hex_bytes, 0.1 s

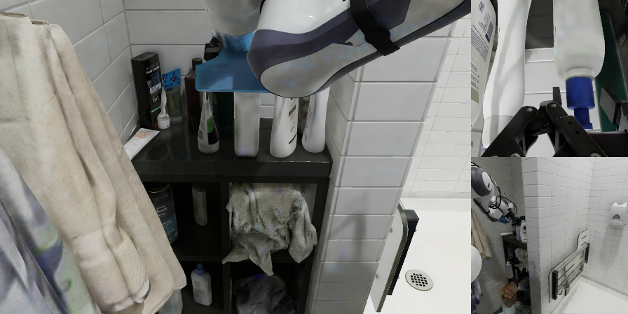R 24 233 664, 10 69 71, -99 0 14, 49. Camera 397, 0 54 84, 100 0 0

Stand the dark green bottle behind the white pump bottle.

7E18017EA7EE8027F3737
